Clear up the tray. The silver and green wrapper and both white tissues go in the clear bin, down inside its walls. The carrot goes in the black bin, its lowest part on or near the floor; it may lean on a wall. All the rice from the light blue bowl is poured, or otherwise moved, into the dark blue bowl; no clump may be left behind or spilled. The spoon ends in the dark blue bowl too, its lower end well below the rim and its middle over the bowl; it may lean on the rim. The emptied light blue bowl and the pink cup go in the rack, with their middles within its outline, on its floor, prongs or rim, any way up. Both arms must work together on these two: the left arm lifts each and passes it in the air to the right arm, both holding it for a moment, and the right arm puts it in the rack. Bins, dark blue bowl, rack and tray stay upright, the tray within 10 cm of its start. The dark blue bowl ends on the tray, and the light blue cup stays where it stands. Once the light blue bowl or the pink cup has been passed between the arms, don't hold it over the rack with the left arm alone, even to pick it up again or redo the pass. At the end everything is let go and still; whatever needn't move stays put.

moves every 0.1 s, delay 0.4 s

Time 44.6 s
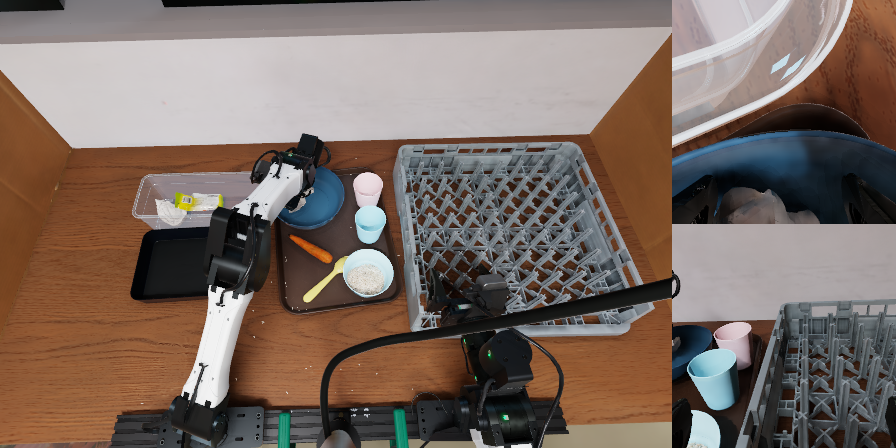C560 R555663321487507599599507513092 L460706395464584541534471589059

L500500500500500500488
L500500500500500500488
L500499500500500500488
L500500500500500500488
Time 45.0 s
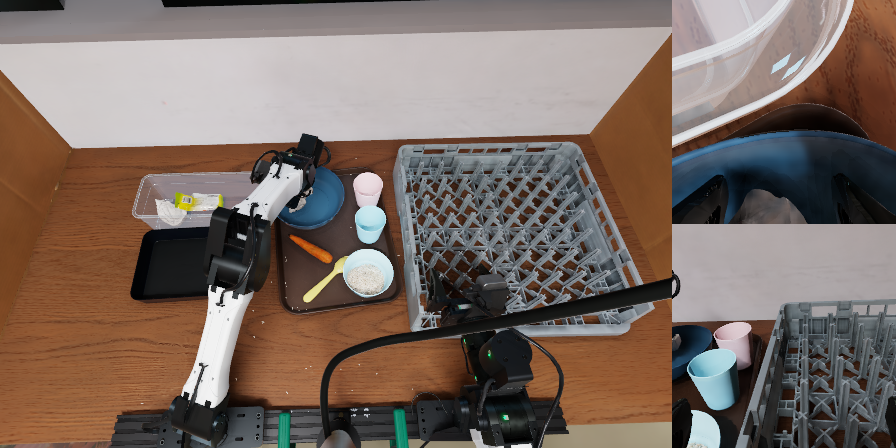C560 R555663321487507599599507513092 L460706395464584541534471589046

L500500500500500500494
L501500500500500500494
L500500500500500500494
L501500500500500500504
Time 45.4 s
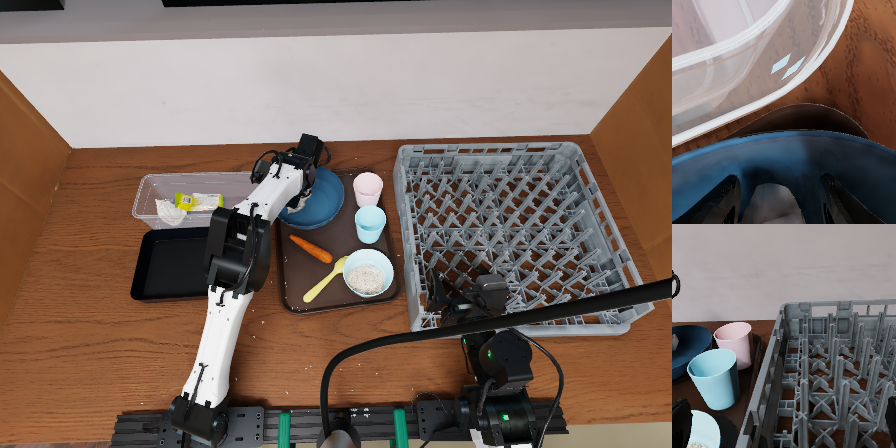C560 R555663321487507599599507513092 L460706395464584541534471589037

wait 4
L509489498
L518478496
L517460499504500499500
L516446504509500497500
L509431505513498495500
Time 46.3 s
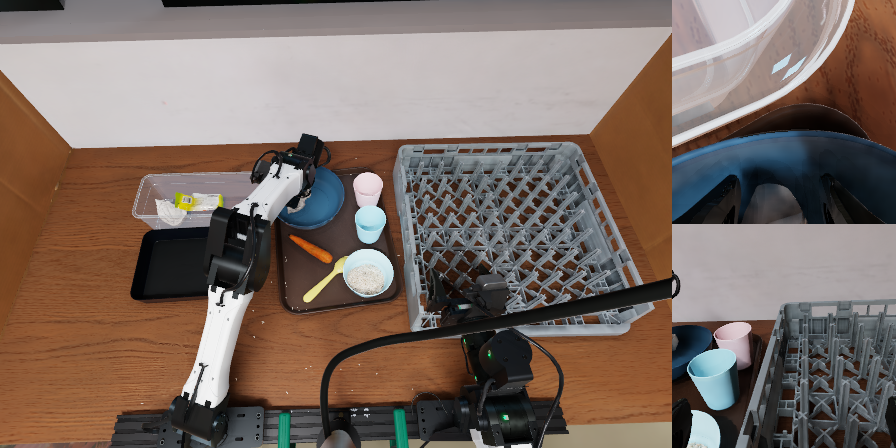C560 R555663321487507599599507513092 L460706395464584541534471589037

L504412507517497493500
L504417509517497494500
L496415506518497493500
L489420502519497493500
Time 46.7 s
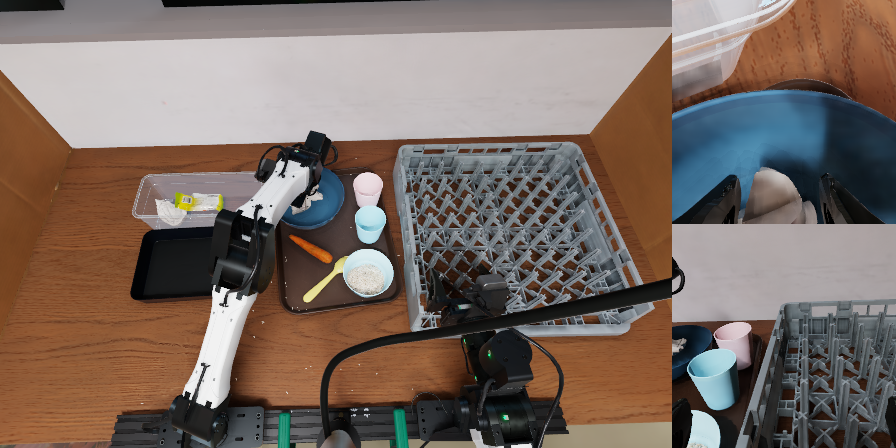C560 R555663321487507599599507513092 L464702393464585538534474590037

L476433497512496494500
L463444494504495496500
L457460493498495497500
L459472495497496497500
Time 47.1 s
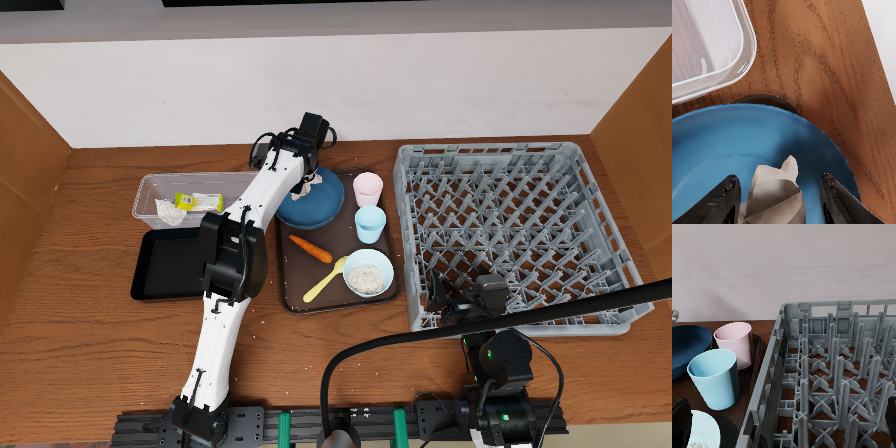C560 R555663321487507599599507513092 L465684395467581549530460587037

L463476497499498497500
L465480496498499497500
L464486494495499497500
L464491493493499497500
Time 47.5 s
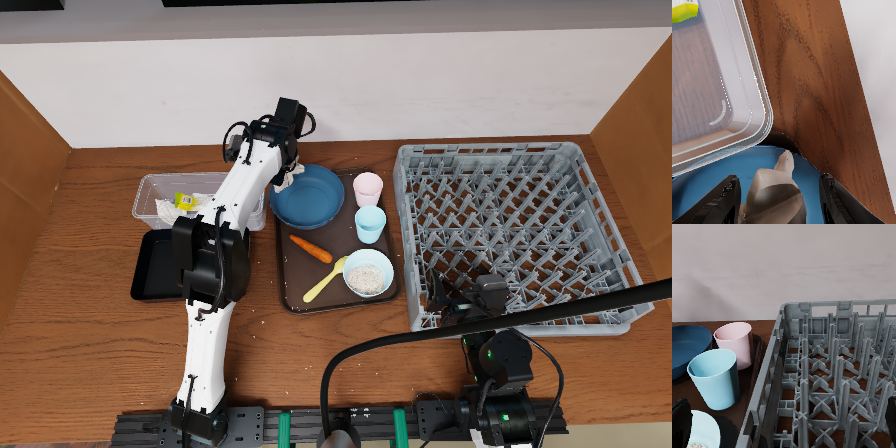C560 R555663321487507599599507513092 L453674392465582546523460589037

L467494497494500496500
L469507498492500496500
L471519497489500496500
L473523497488500497500
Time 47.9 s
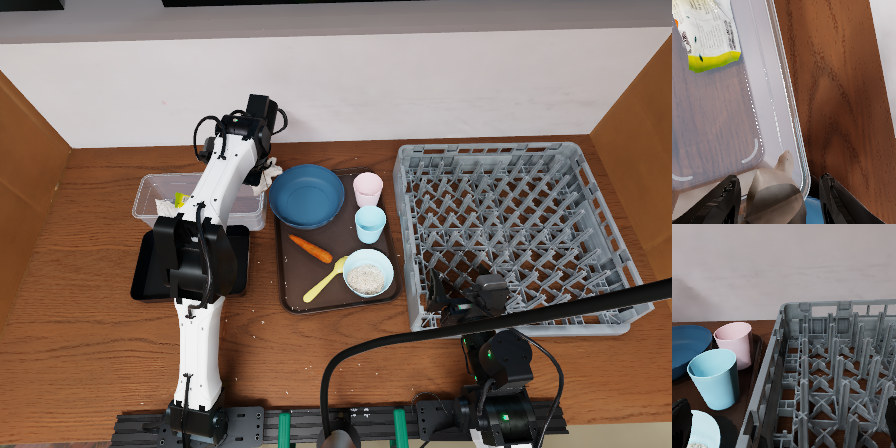C560 R555663321487507599599507513092 L439675389464586536516467593037

L480526500492501497500
L486528502495502497500
L491528500496502497500
L495524498496502498500
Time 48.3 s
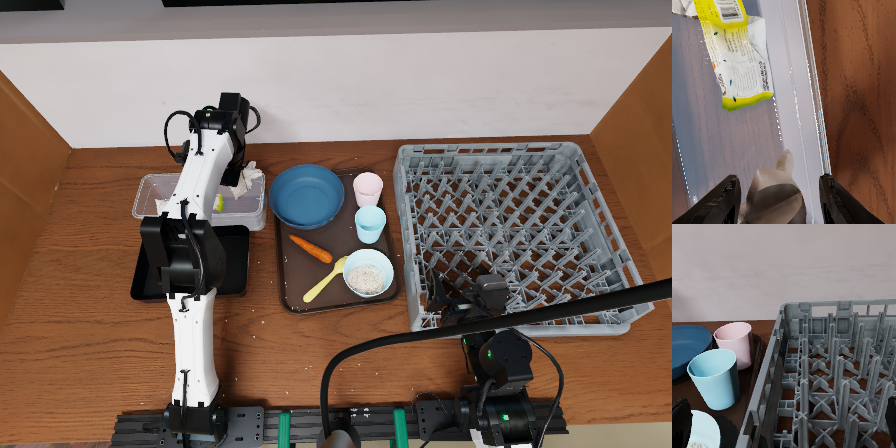C560 R555663321487507599599507513092 L427679386465590525511477597037

L498524497496502498500
L500521498497503499500
L500520499498503499500
L500518498498502499500
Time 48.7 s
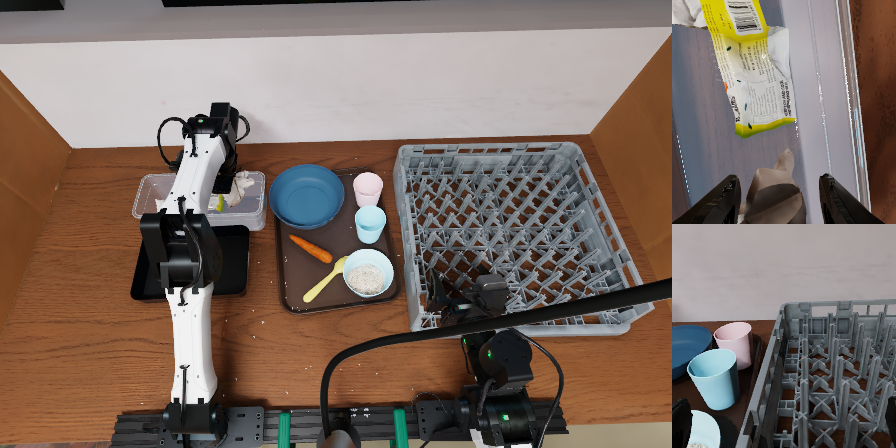C560 R555663321487507599599507513092 L422688386466592519509483598037

L500515498498502499500
L500512498
L500511499
L500511499
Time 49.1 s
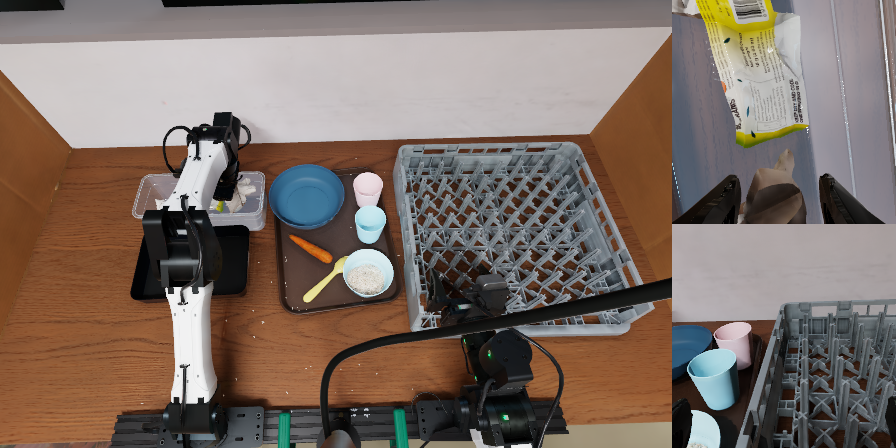C560 R555663321487507599599507513092 L422695386467593517510485598037

L500511499
L500510498498502499500
L500508498498502499500
L500504499
